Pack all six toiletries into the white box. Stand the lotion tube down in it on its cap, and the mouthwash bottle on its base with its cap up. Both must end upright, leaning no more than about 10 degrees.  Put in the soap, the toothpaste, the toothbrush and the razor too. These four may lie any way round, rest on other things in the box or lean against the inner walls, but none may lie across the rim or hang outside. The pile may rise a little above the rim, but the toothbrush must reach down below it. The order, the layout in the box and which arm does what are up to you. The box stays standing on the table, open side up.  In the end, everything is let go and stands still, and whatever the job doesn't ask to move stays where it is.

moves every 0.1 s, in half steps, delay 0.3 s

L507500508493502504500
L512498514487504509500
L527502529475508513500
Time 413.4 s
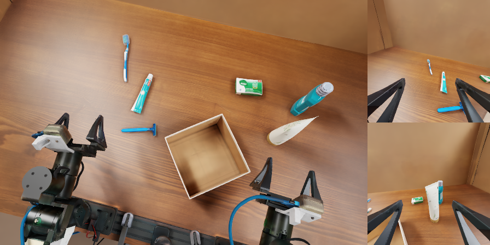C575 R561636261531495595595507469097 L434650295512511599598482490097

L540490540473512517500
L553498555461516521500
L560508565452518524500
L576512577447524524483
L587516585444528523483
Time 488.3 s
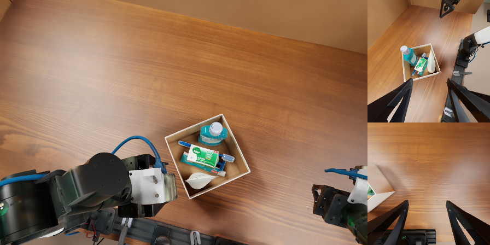C575 R587648246512589543596500473073 L491628251570570512514503401066

L499504498
hold
hold
hold
hold
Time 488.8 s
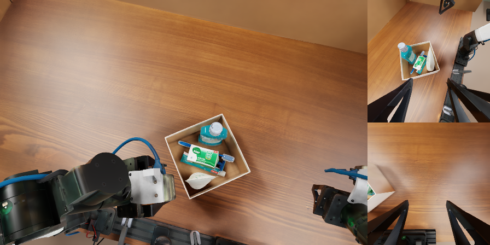C575 R587648246512589543596500473073 L490631251570571510513501401066

hold
hold
hold
hold
hold
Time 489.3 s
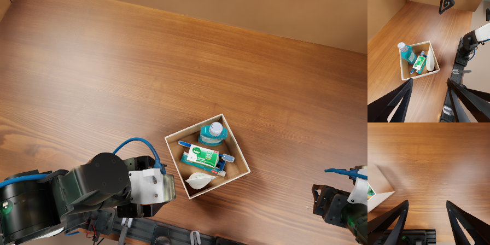C575 R587648246512589543596500473073 L490631251570571510513501401066

hold
hold
hold
hold
hold
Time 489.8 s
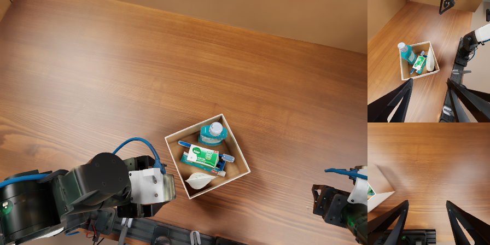C575 R587648246512589543596500473073 L490631251570571510514501401066

done
